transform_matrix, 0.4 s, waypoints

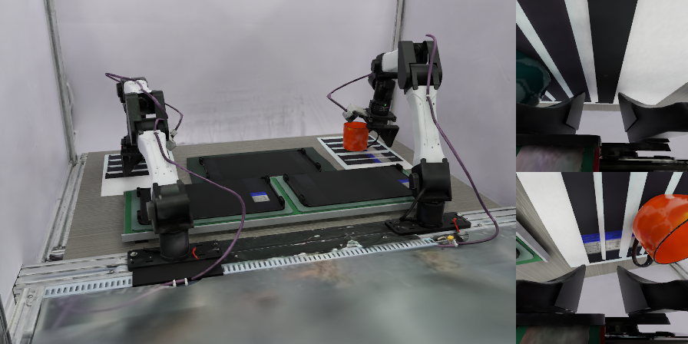R 445 -411 77, 14 5 -99, 98 -12 14, 67. L 512 405 26, 2 1 -100, -100 0 -2, 68. Camera -914 343 565, 90 -22 -38, -24 -97 0
right matrix: 0.109 0.984 0.143 0.445 0.992 -0.117 0.049 -0.411 0.065 0.137 -0.988 0.077; gripper: 0.067
left matrix: 0.001 -1.000 0.019 0.512 -1.000 0.000 0.008 0.405 -0.008 -0.019 -1.000 0.026; gripper: 0.068

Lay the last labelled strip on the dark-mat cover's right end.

right matrix: 0.061 0.998 0.014 0.440 0.996 -0.062 0.069 -0.410 0.070 0.009 -0.998 0.026; gripper: 0.068
